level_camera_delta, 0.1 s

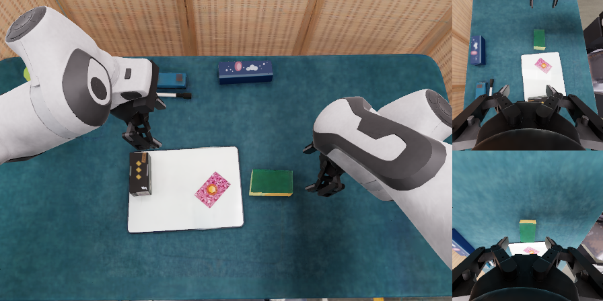R 202 728 239, -38 93 1, -2 0 -100, 85. L -141 648 313, 37 93 -1, -3 0 -100, 85. Camera 857, 1 93 37, 100 -1 0

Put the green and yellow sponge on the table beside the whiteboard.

done
